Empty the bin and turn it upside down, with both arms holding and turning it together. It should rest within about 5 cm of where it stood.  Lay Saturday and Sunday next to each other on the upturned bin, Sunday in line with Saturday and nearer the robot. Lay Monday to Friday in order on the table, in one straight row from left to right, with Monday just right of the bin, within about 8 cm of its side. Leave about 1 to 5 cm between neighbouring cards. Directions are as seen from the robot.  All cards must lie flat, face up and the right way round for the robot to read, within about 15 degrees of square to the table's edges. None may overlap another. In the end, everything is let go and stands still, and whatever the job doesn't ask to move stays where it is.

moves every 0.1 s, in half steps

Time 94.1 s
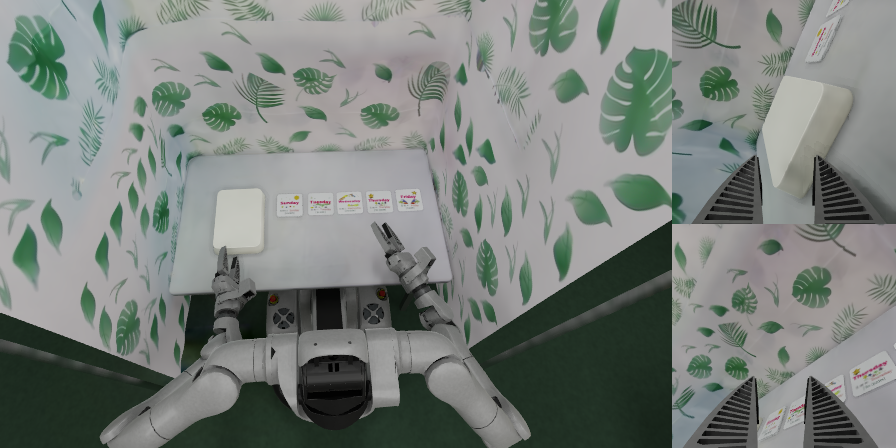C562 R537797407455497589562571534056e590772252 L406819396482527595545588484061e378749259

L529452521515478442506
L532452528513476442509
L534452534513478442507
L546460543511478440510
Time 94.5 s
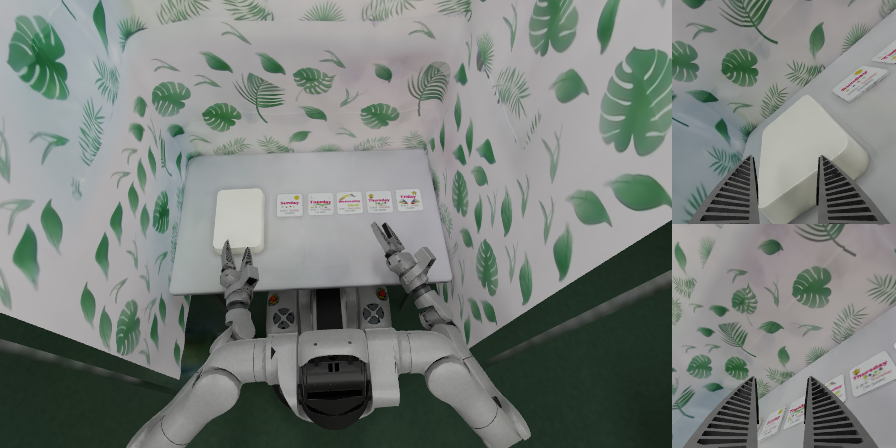C562 R537797407455497589562571534056e590772252 L414814400479529593579562499071e387761253

L550464548509480440507
L556470566503480441511e569590536
L564480577501480441509
L570486594496484448512
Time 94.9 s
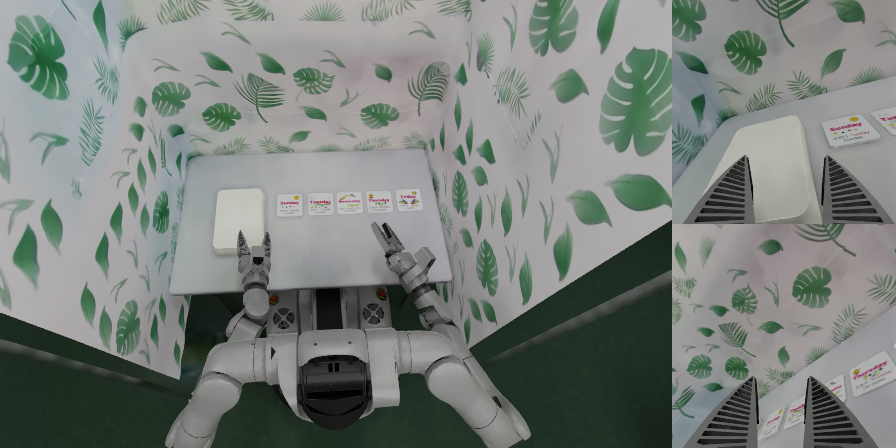C562 R537797407455497589562571534056e590772252 L429813412482538591597524509083e402778261

L571498604490488455509
L570508608486492467511
L570516608483496476508
L568522607480504486509
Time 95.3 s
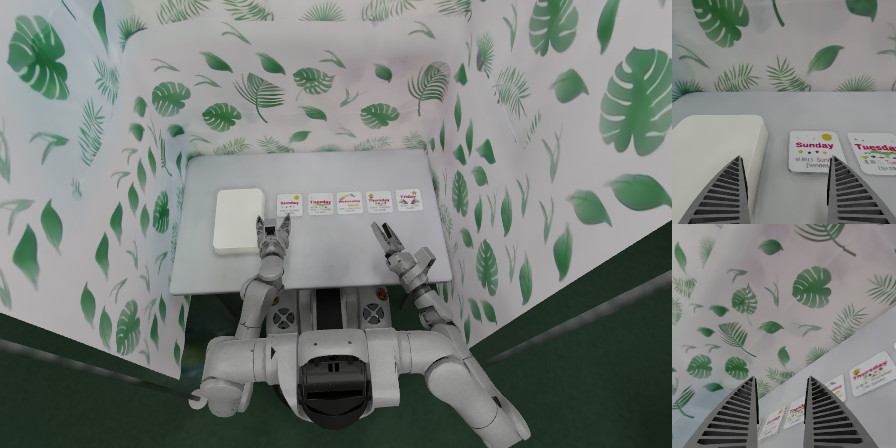C562 R537797407455497589562571534056e590772252 L444818431489553584599503511095e418790285

L565526605479508491506
L547520585483506496506
L534512564488506499500e508484594
L514506533494504501500e492486549
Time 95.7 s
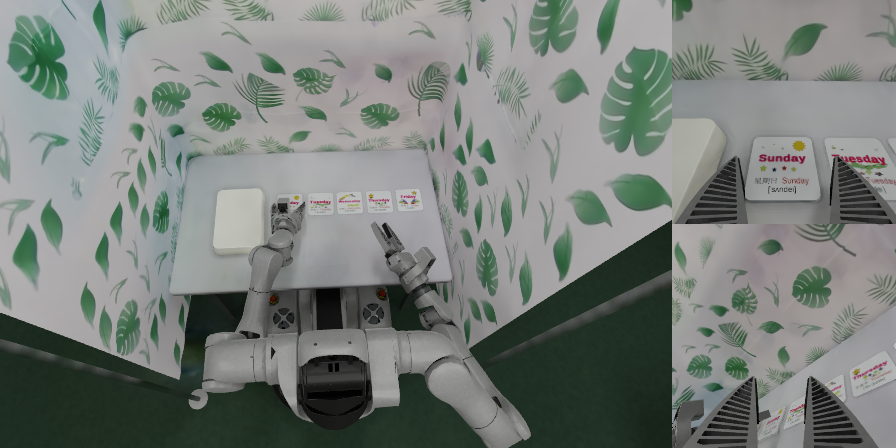C562 R537797407455497589562571534056e590772252 L455823446496562578600500505100e425790306

L490498513
L490498501
L492500501
L492500501
L492500501
L492498501
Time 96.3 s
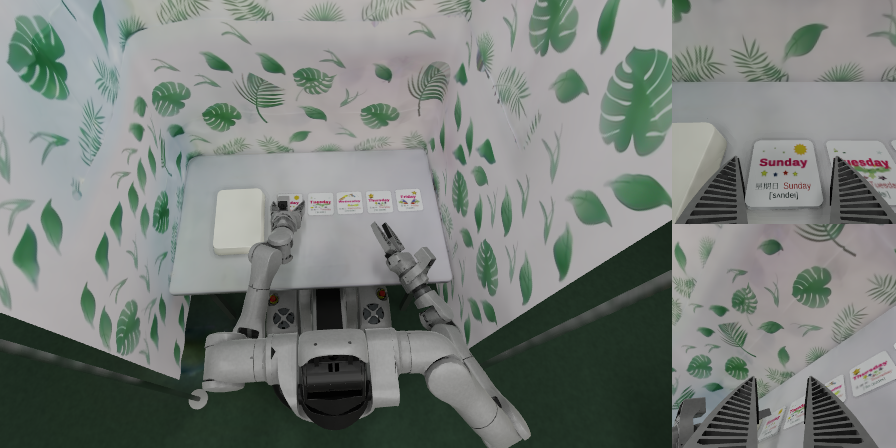C562 R537797407455497589562571534056e590772252 L455823447496562578600501504101e424790308

L494500501
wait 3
L497518512490498499500
L497538527478498501500
L502538534476500499500
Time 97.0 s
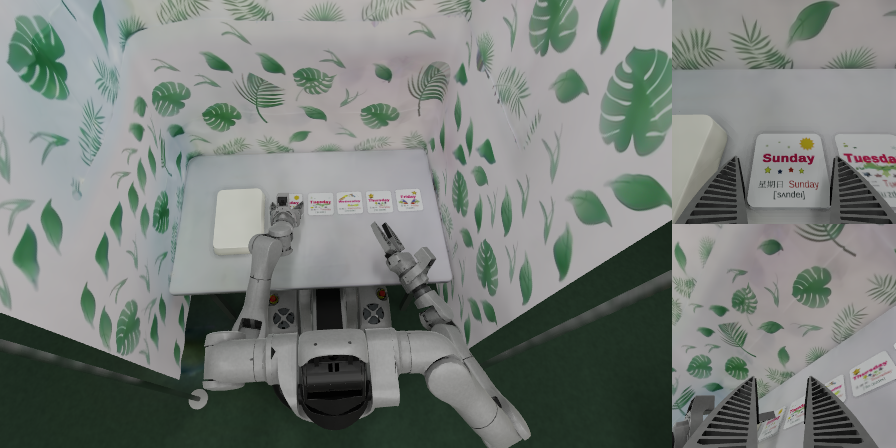C562 R537797407455497589562571534056e590772252 L453829449494570571600502506101e426788315

L504532536477500497500
L503520524488500497500e492476549
L507508511e480486521
L495508505
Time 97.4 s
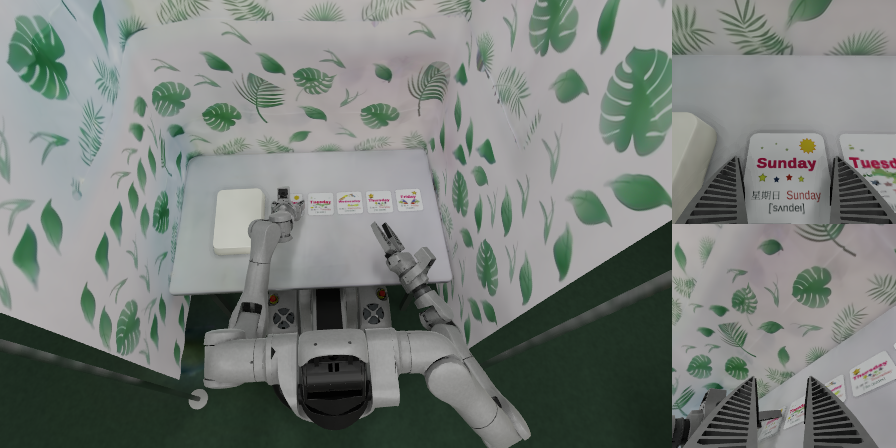C562 R537797407455497589562571534056e590772252 L453833453495575566600502506101e426784324

L498512502
L504512500
L506512499
L506508499e484494502
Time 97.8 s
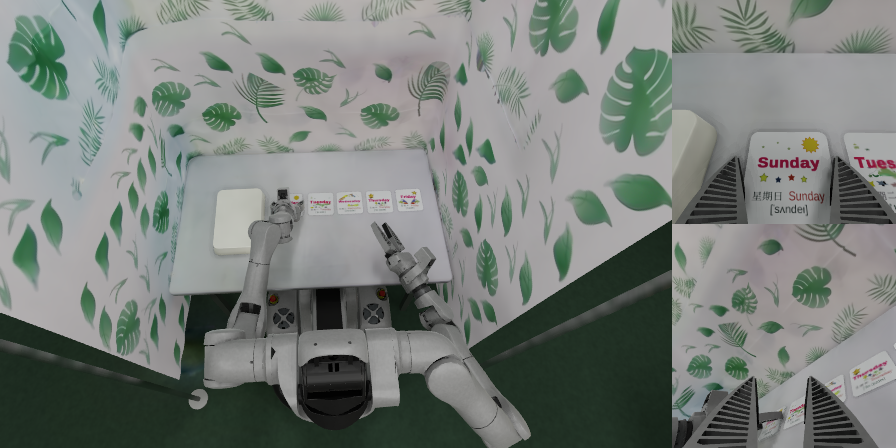C562 R537797407455497589562571534056e590772252 L453835453495575566600502506101e425784323

L504504500e482494504
L498500500500500502486
L500500500500500500486
L500502500500500500491
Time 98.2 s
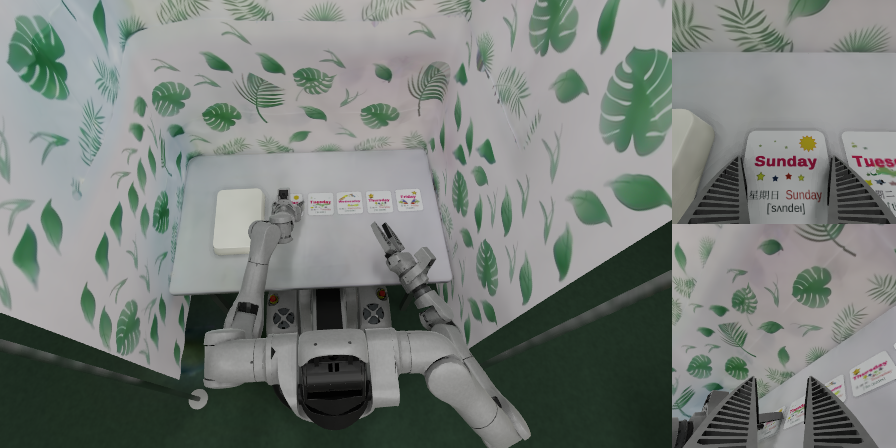C562 R537797407455497589562571534056e590772252 L454835453495575566600502505095e423783324

L500502500500500500492
L500502500500500500492
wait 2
L502492500
L502482498
L502476500
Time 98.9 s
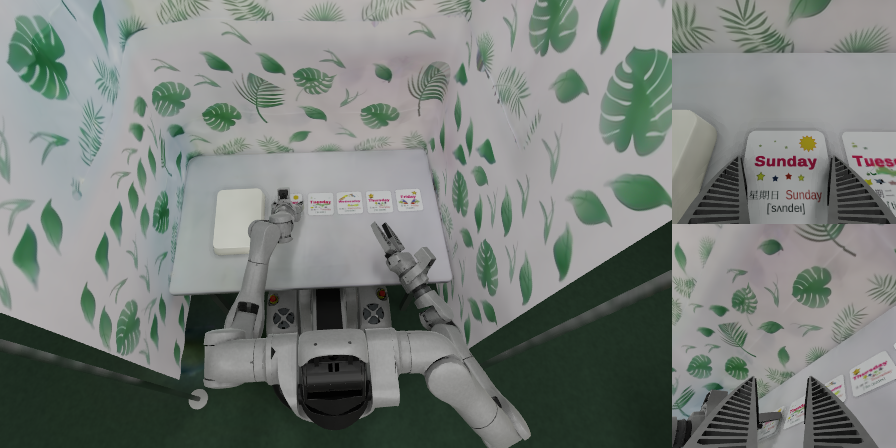C562 R537797407455497589562571534056e590772252 L453834453495575566600502506095e423783324

L502472502
L502460502508500499490
L502448502516500500490
L493436495522500501490e465510460
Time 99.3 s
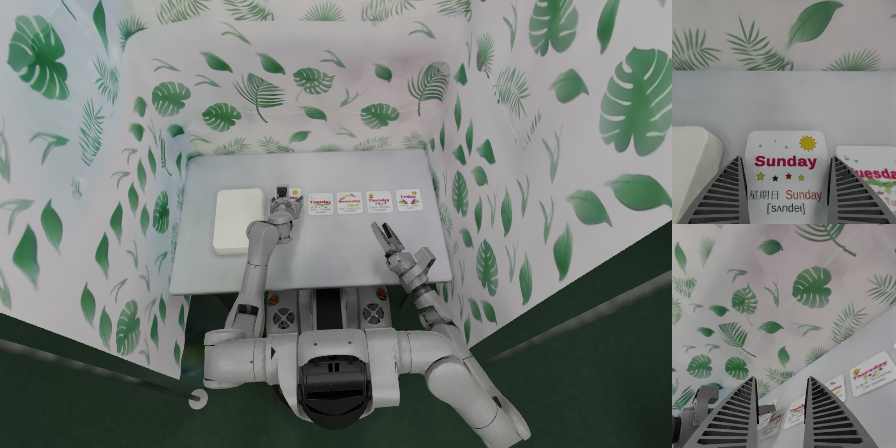C562 R537797407455497589562571534056e590772252 L453825453495570571600502506095e422784321

L486428488526500501490e453510447
L442452457518500502490
L413484428508500501490
L395502414
